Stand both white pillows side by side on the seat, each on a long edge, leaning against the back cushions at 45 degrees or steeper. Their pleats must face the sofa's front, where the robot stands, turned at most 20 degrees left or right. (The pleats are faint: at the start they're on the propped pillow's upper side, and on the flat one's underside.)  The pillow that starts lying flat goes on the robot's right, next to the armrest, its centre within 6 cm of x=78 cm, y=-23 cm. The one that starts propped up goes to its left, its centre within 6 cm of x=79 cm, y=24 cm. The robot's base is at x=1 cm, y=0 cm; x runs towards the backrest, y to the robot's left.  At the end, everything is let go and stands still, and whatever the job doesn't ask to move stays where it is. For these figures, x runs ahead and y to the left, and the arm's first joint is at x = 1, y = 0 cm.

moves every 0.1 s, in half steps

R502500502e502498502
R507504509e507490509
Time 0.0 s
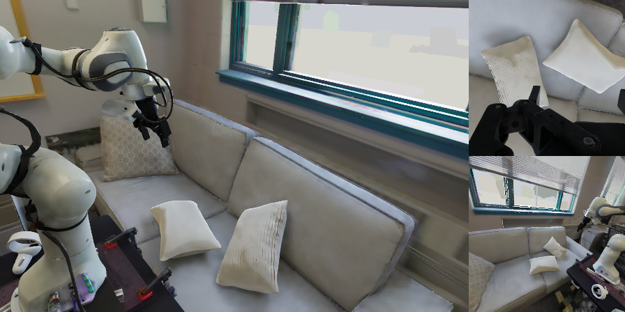C527 R440597458515598516420502560083e362527348

R515506521e517478521
R527512535502500500500e529464537
R537518548e542448553
R549526560501502504500e557436574
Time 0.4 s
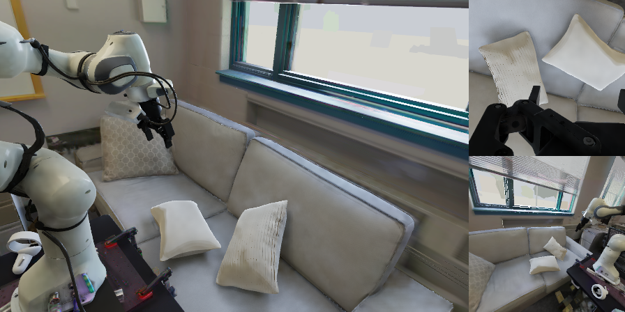C527 R443599462515597518420502560083e365523352

R562534570e573426592
R575544580501504506500e586422610
R586558586501504506500e602422627
R593574589501504506500e614428641
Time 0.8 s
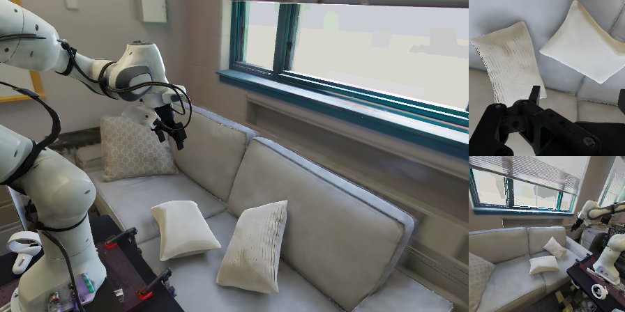C527 R451606472514597520421499561083e375514364

R599590590501504506500e626440653
R605608591501506506500e639454663
R610626588499506504500e648472671
R611644582499506504500e655492676
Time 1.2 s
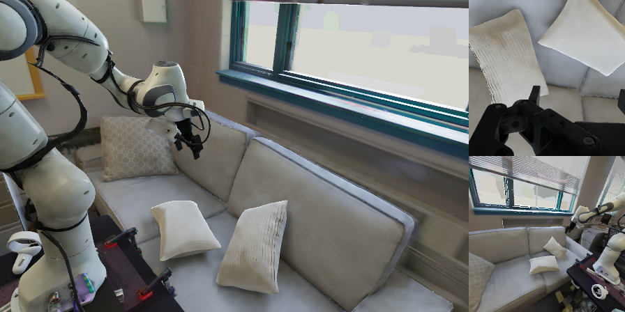C527 R464621484513597522423496564083e392508385

R610662574e661514677
R606678563500506502500e661538675
R601692552e660560670
R591702540498504500500e655582664
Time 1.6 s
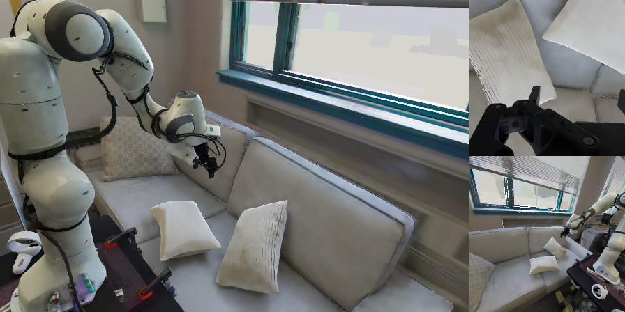C527 R477646491512597521426495567083e413512408

R581708527498506498500e649602650
R573712511498506498500e641618637
R563712498499506496500e629632623
R551708484499506496500e617642609
